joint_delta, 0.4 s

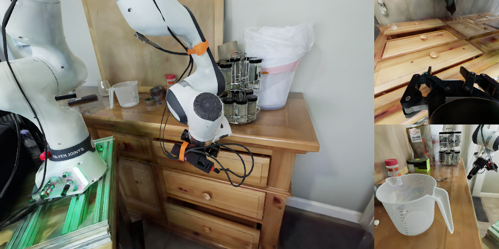R joints -39 25 20 -142 58 145 -114, 419 -22 -77, 13 62 -77, -68 63 39, 87. Camera 217 -590 350, 25 85 -46, 94 -32 -10

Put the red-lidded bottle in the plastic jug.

R535193518328435452630499
